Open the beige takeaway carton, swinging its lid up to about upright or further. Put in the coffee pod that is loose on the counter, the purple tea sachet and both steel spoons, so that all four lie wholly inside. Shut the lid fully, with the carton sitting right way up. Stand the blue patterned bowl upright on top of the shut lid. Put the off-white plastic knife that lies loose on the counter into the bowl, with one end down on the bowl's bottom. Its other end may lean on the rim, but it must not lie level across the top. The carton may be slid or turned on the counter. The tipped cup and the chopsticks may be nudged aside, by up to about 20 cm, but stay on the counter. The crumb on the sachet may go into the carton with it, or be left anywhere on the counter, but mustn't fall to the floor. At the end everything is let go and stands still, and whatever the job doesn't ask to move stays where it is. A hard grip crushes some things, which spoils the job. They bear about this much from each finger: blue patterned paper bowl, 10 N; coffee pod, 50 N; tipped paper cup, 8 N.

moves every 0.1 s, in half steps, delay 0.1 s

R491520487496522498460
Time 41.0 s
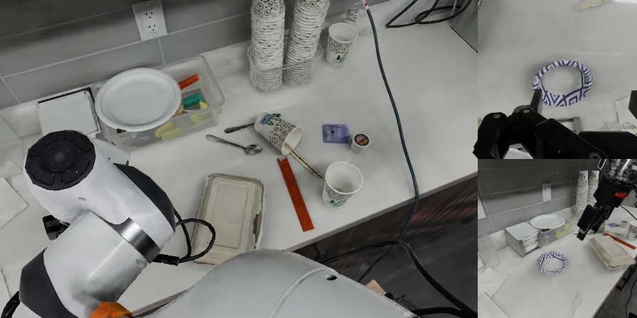C558 R437666318478596519411488457088e545575238

R479542474490542497460
R466570457484568496460
R459590452479586494460
R453598450477598492460
R445598453477604492469
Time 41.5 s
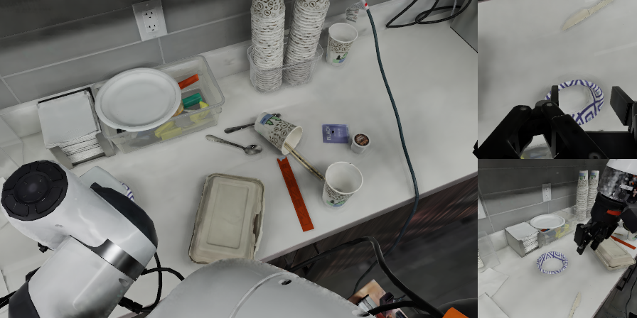C558 R433677310485598516401487490052e539575241

R441596453475606492478
R439596453473606492488
R442600455473602492500
R442606457473598492500
R455602472479572494500
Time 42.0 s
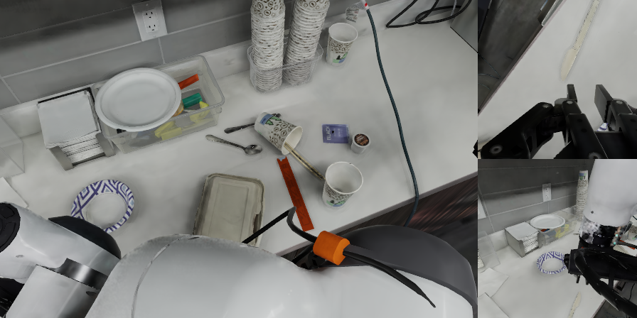C558 R426694300496600508413492549026e527576253

R464596485486548495500
R472562499492526499500
R476534502498514502500
R478508506500506502500
R483496510
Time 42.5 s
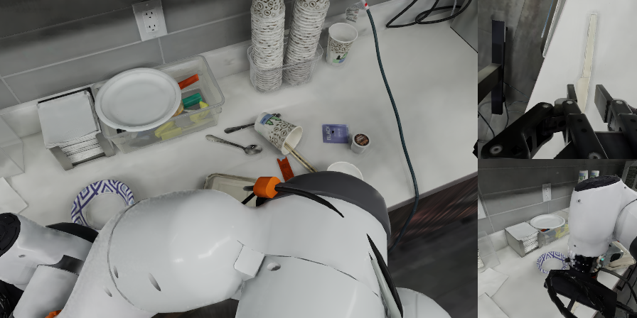C558 R422710295501600498432502574026e518580269

R485494509
R489496507
R492498505
R494500503
hold
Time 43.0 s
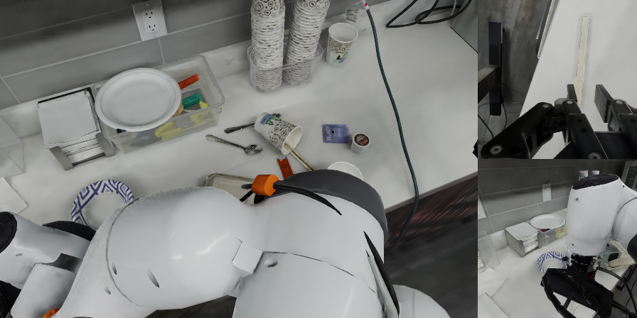C558 R420710296500600499433501575026e517581270

hold
hold
hold
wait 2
R494518497500502500500
R487538491500504502500
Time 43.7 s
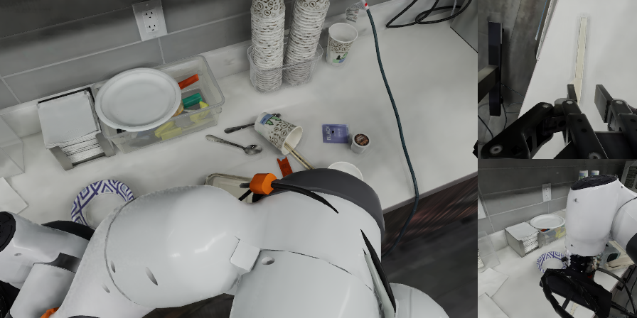C558 R420710296501600500434501575026e516581270

R485556491
R485568491500504502500
R489560495
R492548497
R494532499
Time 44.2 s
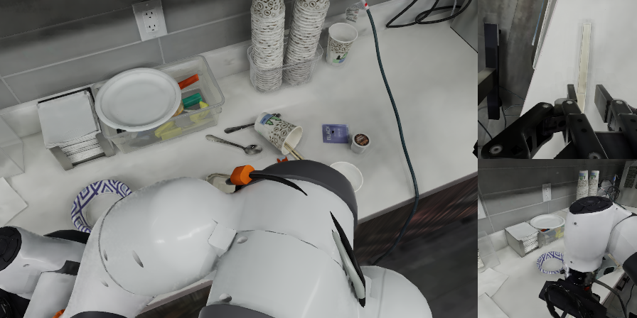C558 R418719295501600501435500576026e512584275

R494520501
R494514501
R494512501
R494514501
R496516500
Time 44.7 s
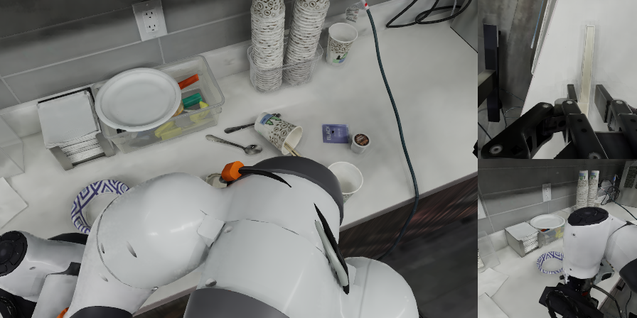C558 R418723295501600500435500576026e510586278

R496518500
R496518500
R496512500
R498512500
R498512500
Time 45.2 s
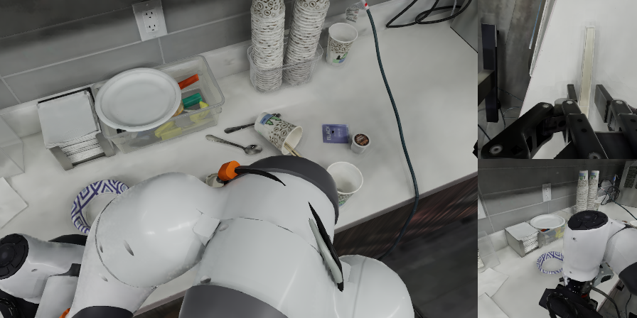C558 R418725295501600501435500576026e509587278

R498512500
R498512500
R498512500
R498512500
R498512500
R498510500498500500474
R498508498498500500474
R500510498498500500477
R502512496498500500486
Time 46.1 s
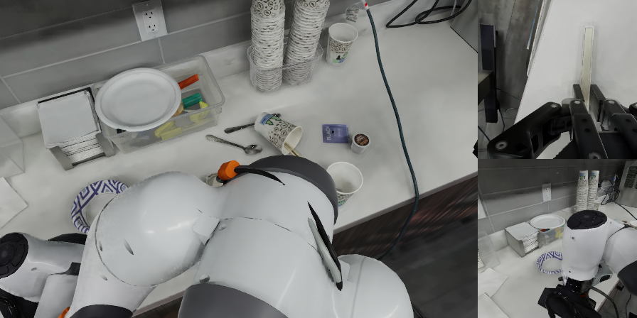C558 R417725296500600501435499576012e509587278

R503512494498500500489
R503512494498500500489
R503512494498500500489
R503512494
R503512494
R503512494
R503512494
R503512494
R503486494
R504458496
R504414496
R504372498
R520342504496492496490
R535328509496484496490
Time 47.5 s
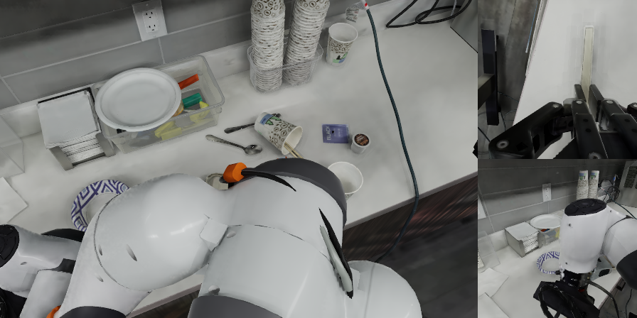C558 R415716296499600500436499577011e512585275

R574354521487458493490
R609386532479434492490
R634430542473416488490
R647460549467408489490
R651480546465404489490
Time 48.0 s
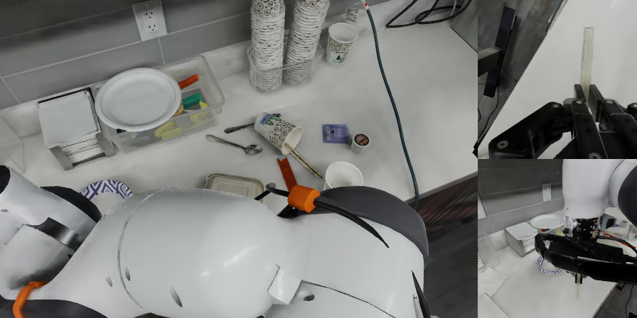C558 R424695302503600493419506558011e522578263

R648488540463402491490
R642488535461402492490
R639484531461400492490
R638480535461400492490
R636476542463400491490
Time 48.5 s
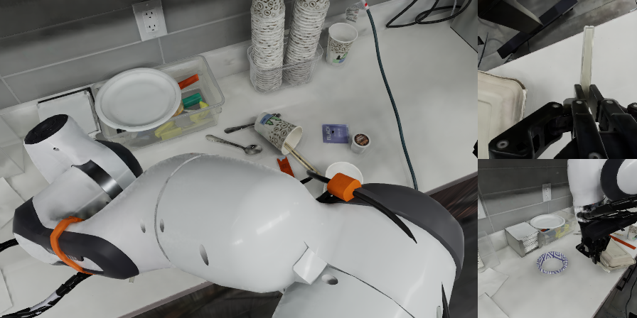C558 R453694314521595478402520493011e526577265

R635476546463400491490
R633476548463400491490
R633478548463400491490
R633478548463400491490
R633480546461400490490
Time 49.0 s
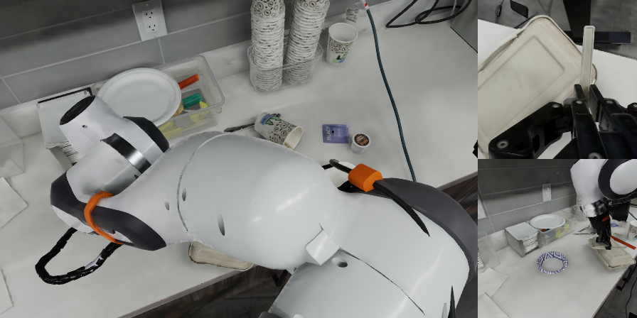C558 R477693326541589479428517433011e528577267

R637482544463402489490
R626482535467412489490
R615480525471422491490
R579478509480448496490
R548480498488470499490
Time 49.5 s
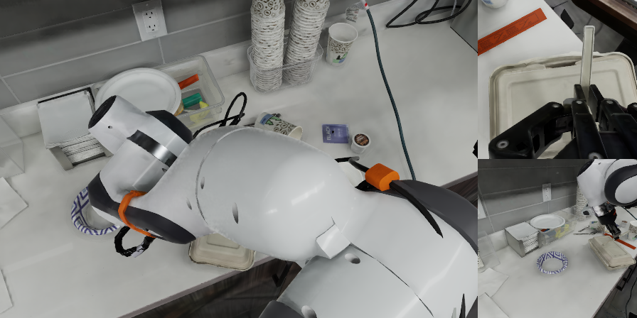C558 R497692336556582488474504403011e529577267

R525484492494484501490
R517488490498490502490
R515490491498492502490
R515492489498492502490
R513492491
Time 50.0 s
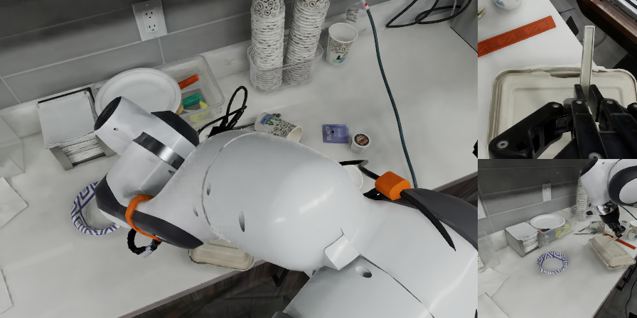C558 R500691337557582490482500402011e530576265

R509494493
R504498496
hold
R496502498
R494504499
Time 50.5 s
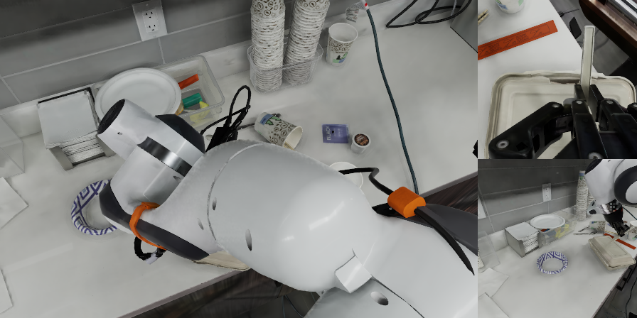C558 R503689336557582492485501401011e532576261

R494504501
R494502501
R496502498
R496502498
R496502500
R496502500
R496502502
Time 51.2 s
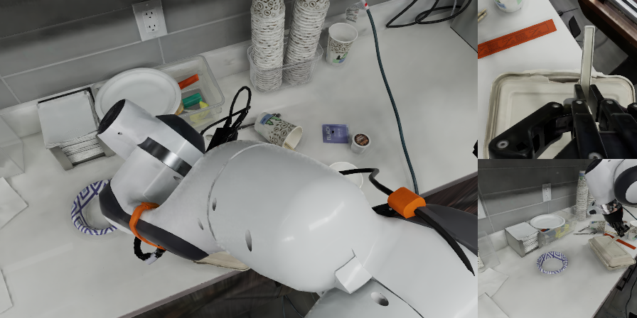C558 R502690335556582492485500401011e532576261

R496502502
R496500502
R496500502
hold
hold
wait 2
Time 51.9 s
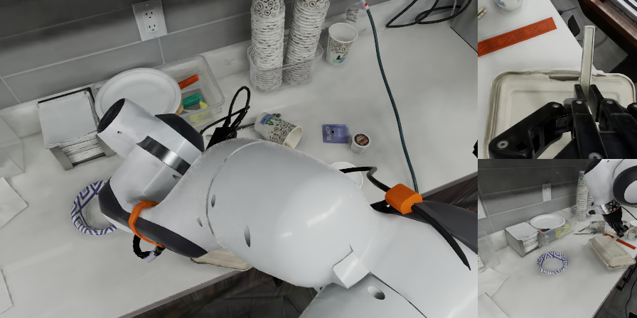C558 R502690336556582491485500401011e531576262

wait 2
R528496499496502478490
R554494499494502458490
R579490503492502440490
R585492510492500430490
R582496513491500425490
R574500515491498423490
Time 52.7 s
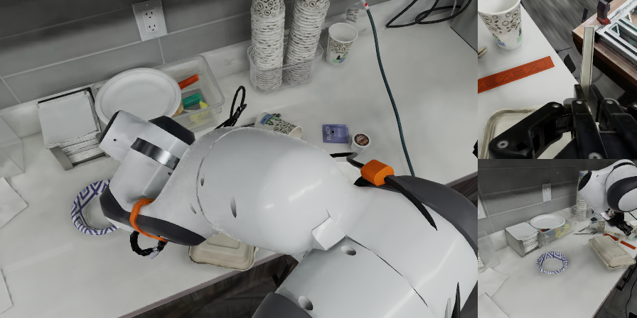C558 R514688334575564486484498401011e528578270

R540514516494498432490
R510526517497498442490
R486526519500498462490
R478520520504498476490
R476512520505498486490
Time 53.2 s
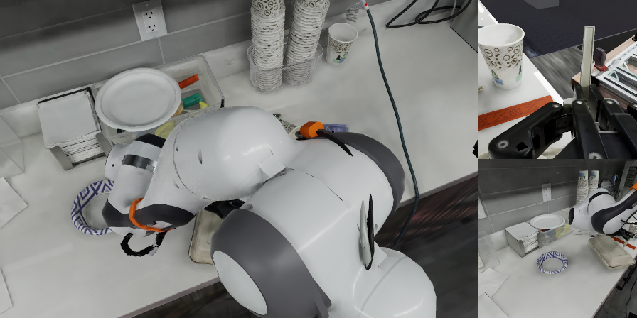C558 R521693334592536483483497402011e521587288

R478502520507496489490
R486494517507496491490
R491492515507496491490
R503490512507496489490
R513492511507496491490
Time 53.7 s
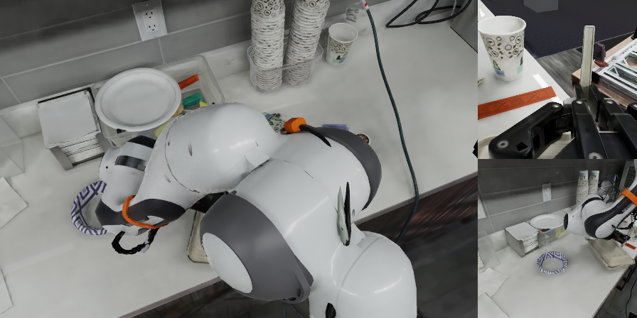C558 R516697335592534482482496402011e517591294

R515496509507496491490
R517498508507496491490
R515502509508494495490
R513506509508494499490
R513512507509494509490
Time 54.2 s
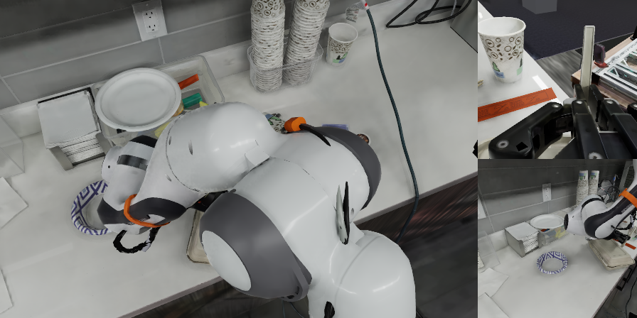C558 R517697336593533481481497402011e518592294

R515518507511494515490
R520518504512496525490
R524516502513496533490
R530510495514498543490
R533504491513496549490
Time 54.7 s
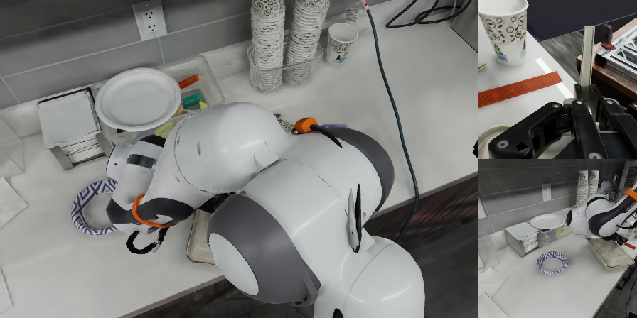C558 R517703338587545483482498402011e521589291

R537500487513496553490
R539498482513496555490
R538500480513496555490
R538504480515496555490
R536504481515494555490
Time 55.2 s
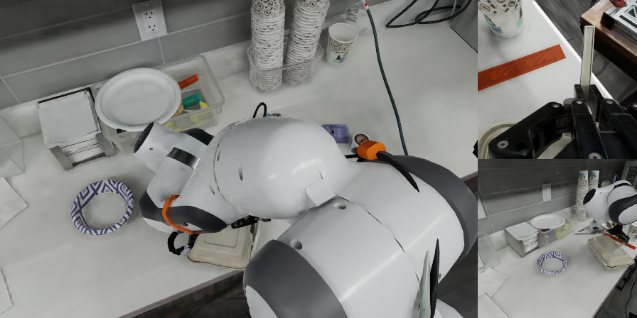C558 R520706338567573486481498402011e530579275

R534504481515494555490
R526482479513494551490
R518458482512496545490
R505442486511496533490
R493436489510494523490
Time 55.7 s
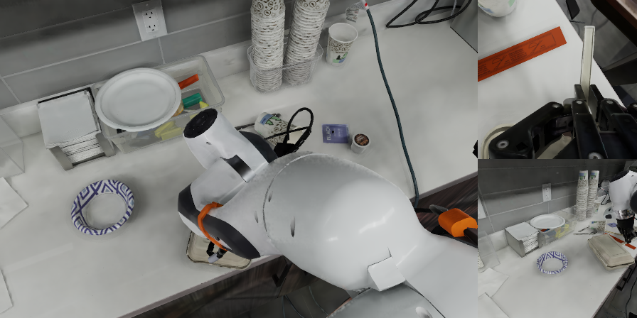C558 R523705337540591490481497402011e537575256

R485438489509494513490
R479442488507494509490
R477446486503496506490
R474444484
R469444489
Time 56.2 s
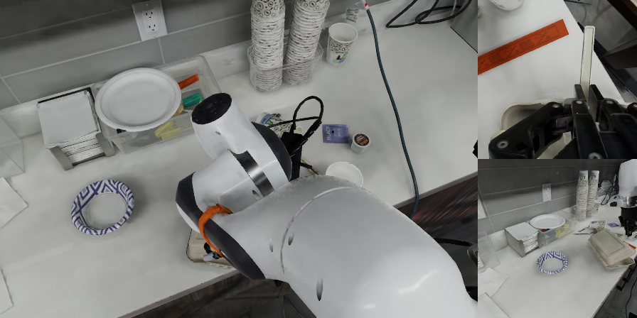C558 R520694338532595495482501402011e539574244

R465446491
R459448494498496496490
R457450494496496496490
R455452494497498494490
R453454496497500494490
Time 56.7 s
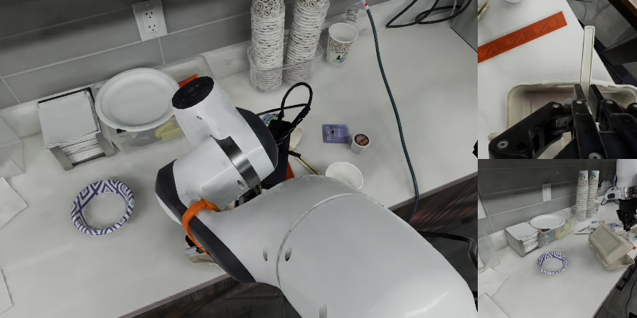C558 R514686339531595496484501401011e540575242

R479460494497502494490
R503466490495502494490
R537472487496502496490
R563476482
R557480483
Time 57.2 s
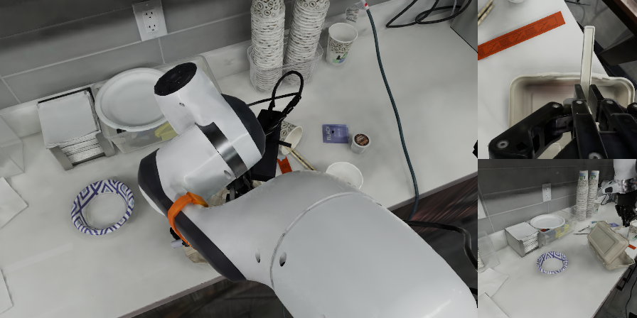C558 R510679339533594495484500401011e539575242

R545486484
R529492483
R520496482
R519496484
R519496484
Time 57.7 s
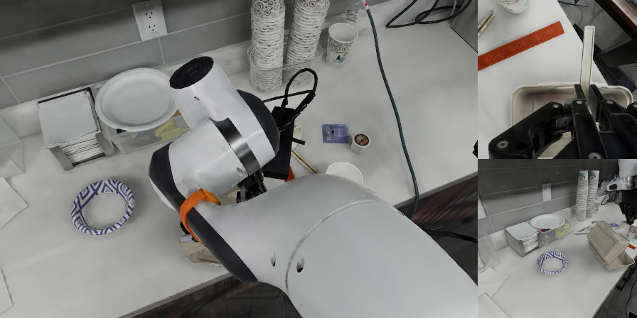C558 R515677339532594494483500402011e541575239

R517496488
R513496493
R510496497
R504498502
hold
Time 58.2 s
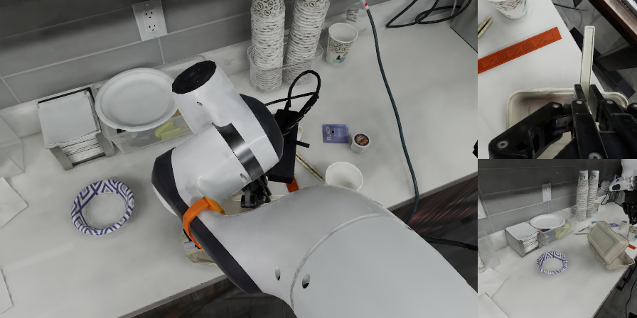C558 R517677337534594494484500401011e541575237

hold
hold
R496502502
R496502502
R496502502
R496502502
R496502502
R496502502
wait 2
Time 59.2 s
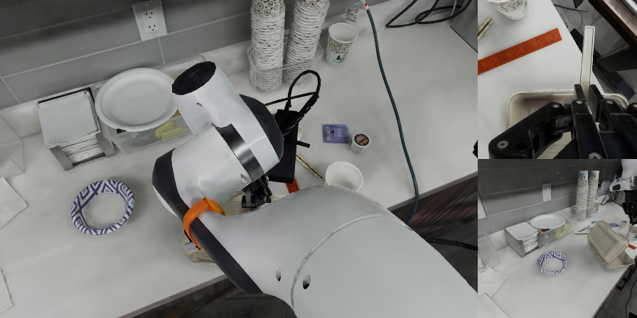C558 R517677337534594494484500401011e541575237

hold
R498498504
hold
hold
hold
hold
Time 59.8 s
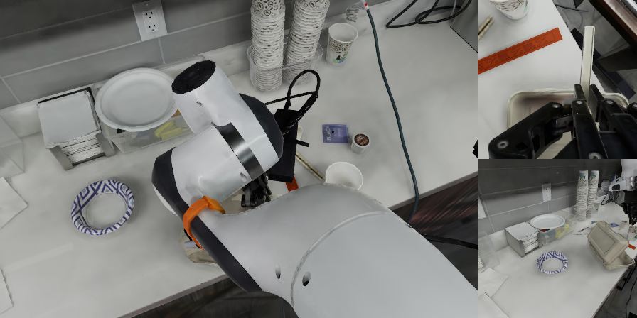C558 R517677337534594494484500401011e541575237

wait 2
R500472498500504500490
R500444498
R484404499500512498490
R468376499500516500490
R412402504500524500490
R362442507500530502490
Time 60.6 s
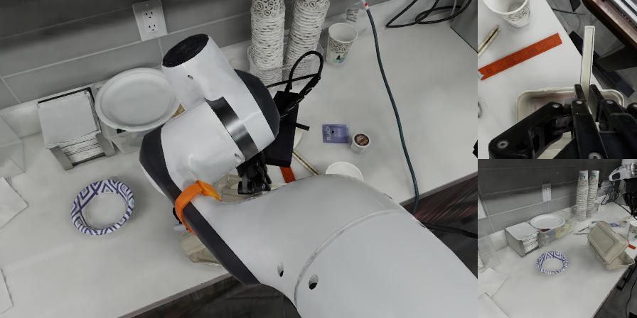C558 R515664338535593493479501402011e541575239

R322488508496534500490
R302518514492536501490
R299536519490536501490
R301544522490538501490
R307558520488538503490
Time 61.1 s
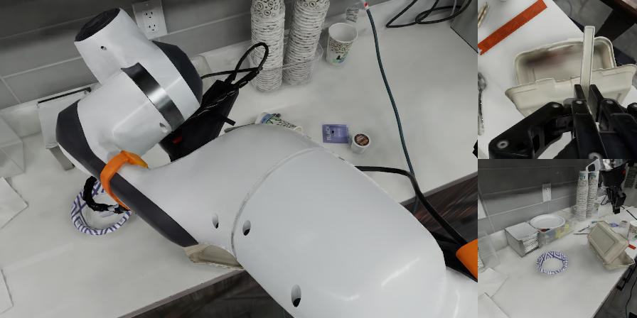C558 R485661341534593490461505408011e534575254

R313570515488538503490
R322588510490536501490
R332600506490534501490
R338608505492532499490
R340614507494530501490
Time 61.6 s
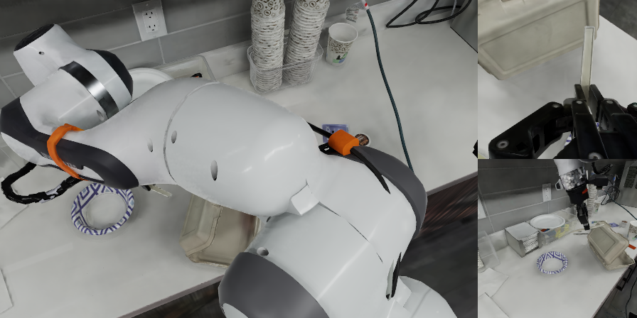C558 R454677342531593480442502418011e521584280

R342616511498530500490
R342618513498530502490
R377618515500522502490
R409616516500516504490
R447604517500510504490
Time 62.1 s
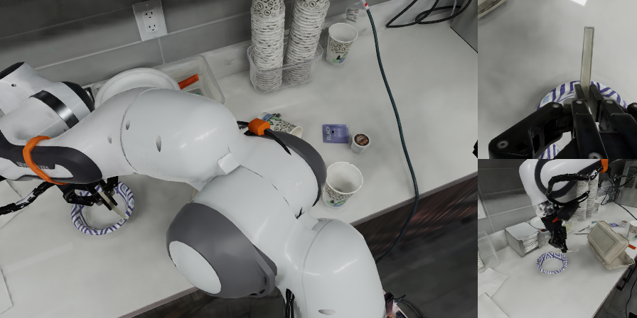C558 R429700342529592474430502429011e506600297

R469590515500506504490
R481564514500504504490
R485544509
R485520507503502506490
R484504505505502506490
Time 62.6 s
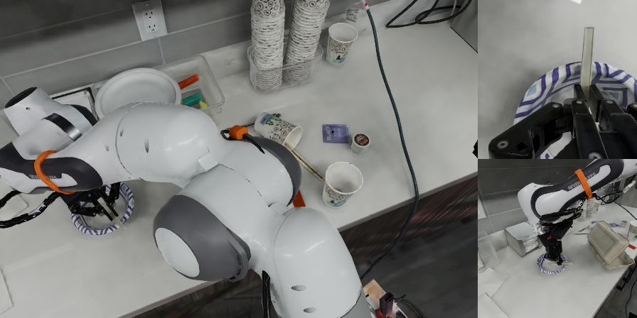C558 R426717343528592471428501431011e501610302

R484496505505502506490
R488496505
R490496505
R490496505
R492496503
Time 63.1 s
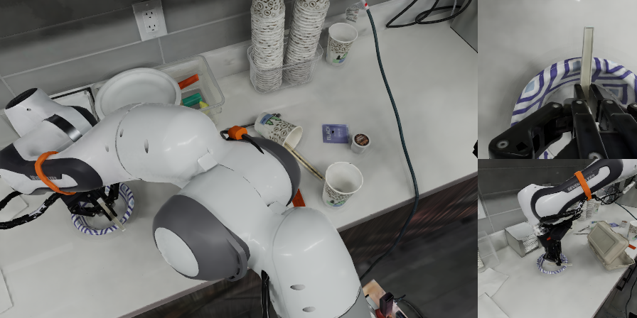C558 R425717344527592472428500431011e500610303

R496496500
R500496498
R502496498
R502496498
R502496498
R502496498
R504496498
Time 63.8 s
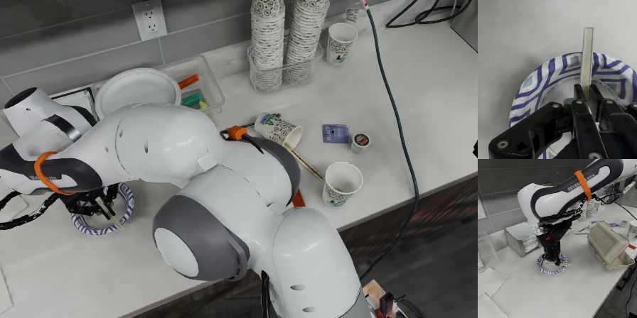C558 R424717344526593473427500431011e500610303

R504498498
R504500498
R504500496
R504500496
R504500496
R502500496
hold
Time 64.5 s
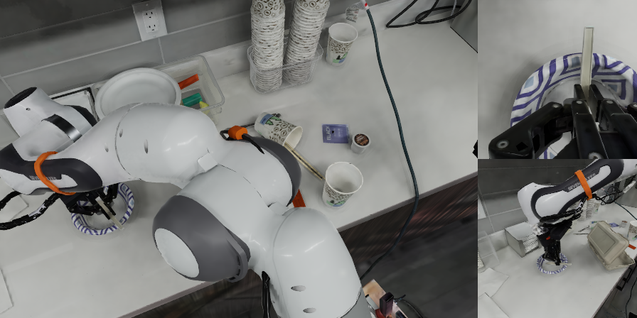C558 R424717344526593473427501431011e501610302

hold
hold
hold
R498498498498500500540
R498498498498500500540
R500472500500500500540
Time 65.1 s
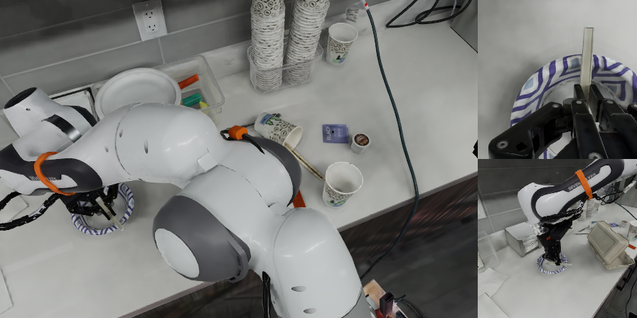C558 R424717344526593473427501431016e501609302

R500446500500500500540
R506414503500500500540
R515390507500502498540
R553396533502506500540
R588412560502512500532
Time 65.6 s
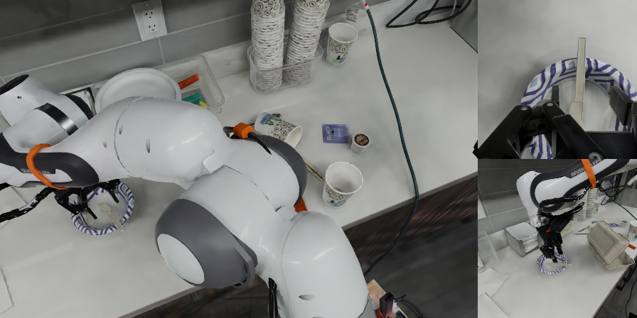C558 R424706345525593474427501432060e503605300

R628444585504518502523
R655468594504520504514
R666484597504520504505
R662492595509520507500
R657494590511520507500
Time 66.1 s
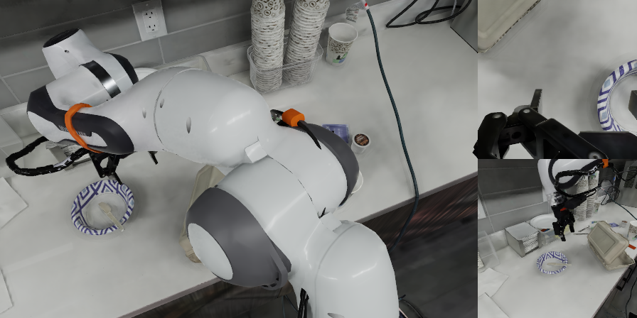C558 R448695362521595476418504444088e514596297

R653494586511518507500
R654496580511518507500
R654498578511518507500
R655502572513520509500
R657504570513520509500
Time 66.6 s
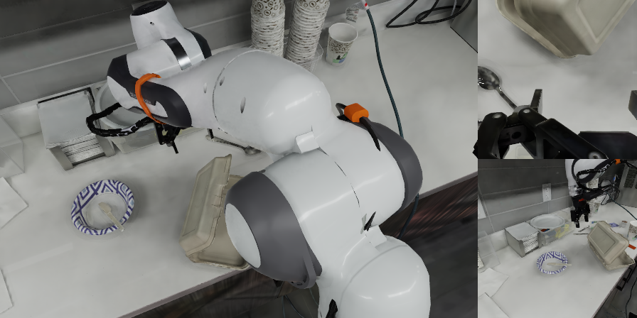C558 R476694379516597479410505457088e525590296

R661508563513520509500
R662508557513520507500
R662512553513520507500
R661514551513520507500
R661516551513520507500
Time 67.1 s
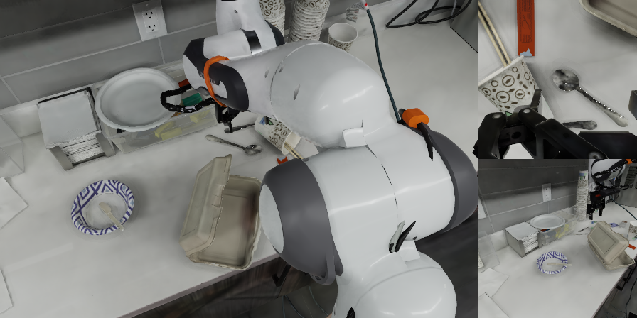C558 R512694394509599486403505476088e536587294

R662516553515520507500
R660516555515520509500
R660516557515520509500
R656522558513520507500
R650532560511518505500
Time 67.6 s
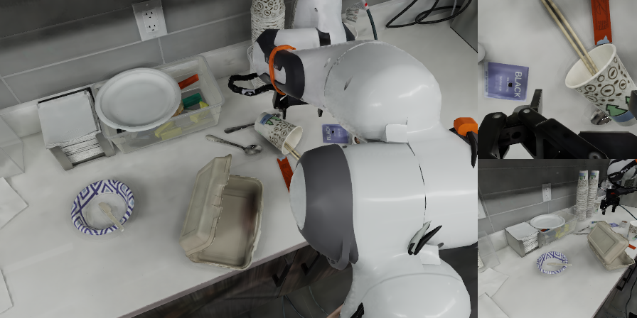C558 R546695403503600495400503495088e544587294

R628554560509510505500
R610572562506504503500
R584582559
R563586554
R534564545500494502500
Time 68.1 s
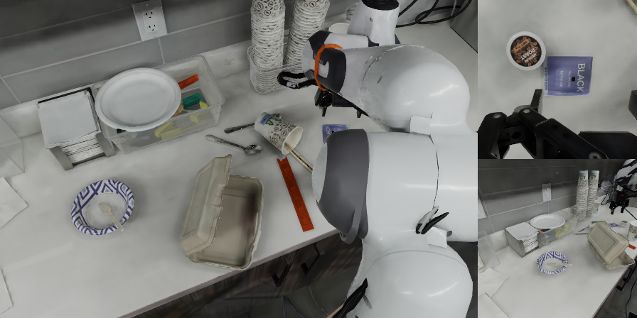C558 R571703409501600500400501506088e550591299

R513542537500494502500
R501524532500492502500
R494514527500492502500
R494512525500492502500
R494514521500492502500
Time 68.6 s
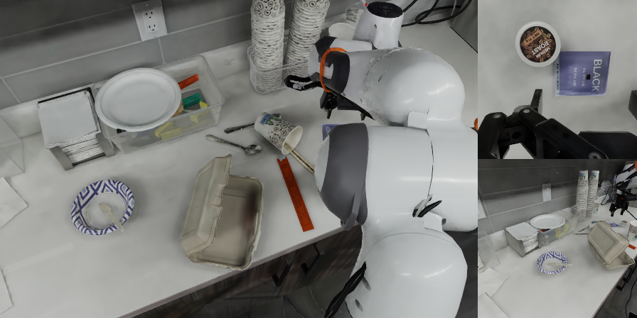C558 R575708411501600500400501506088e552595303

R496516518498494502500
R497514512
R501508506
hold
R502496496
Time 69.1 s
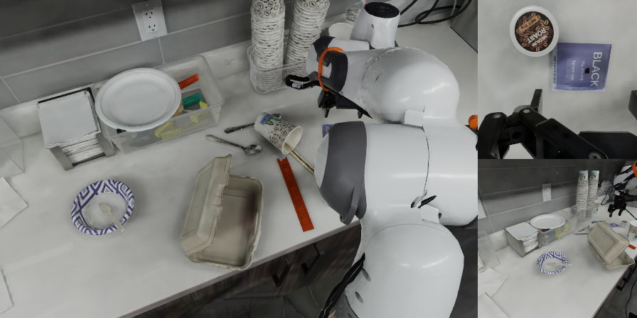C558 R574710414501600500400501503088e553597306

R499494494
R497494492
R497496492
R497496494
R499496494
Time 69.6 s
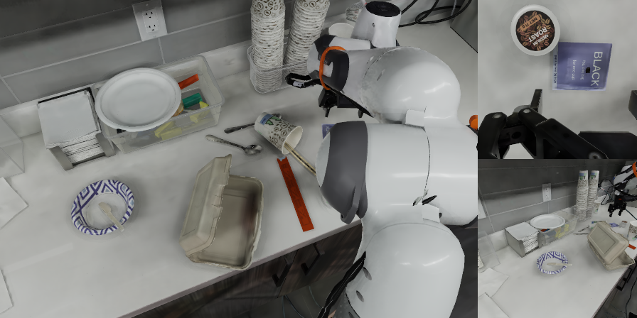C558 R574710414500600499400500503088e553597306

R500496496
R500496496
R500496496
R500496496
R500498496
R500500496
R500502496
